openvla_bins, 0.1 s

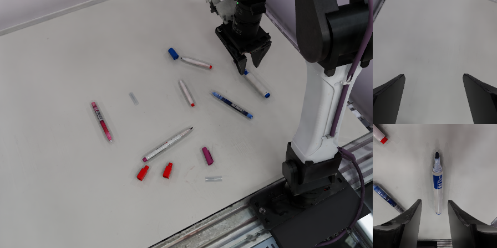R 149 -146 855, 0 41 91, 85 -48 22, 38. L -401 119 485, -54 -44 71, 75 -64 17, 86. Camera 718, 0 -50 -86

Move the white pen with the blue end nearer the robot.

128 129 131 125 128 127 112 128 128 128 128 128 128 255
